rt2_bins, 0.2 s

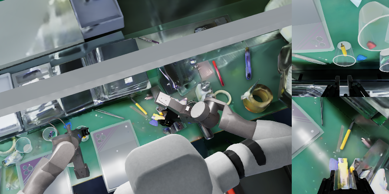R 330 -191 50, 48 35 -80, 61 -79 2, 38. L 417 134 99, 47 -19 -86, 26 96 -7, 17. Camera -58 94 1329, 36 -19 -92, -47 -88 0

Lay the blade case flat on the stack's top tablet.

0 128 128 127 128 132 123 114 128 128 128 128 128 128 195
